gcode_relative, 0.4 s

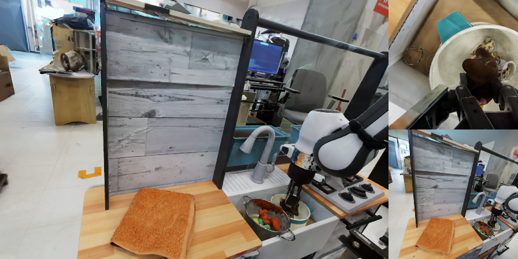R 593 -70 74, -2 -1 -100, -64 77 0, 33. Camera 261 481 514, 84 -38 -38, -35 -92 15

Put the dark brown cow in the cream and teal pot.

G91 G1 X0.2 Y0.0 Z0.3 A0.0 B0.0 C0.0 S48.6
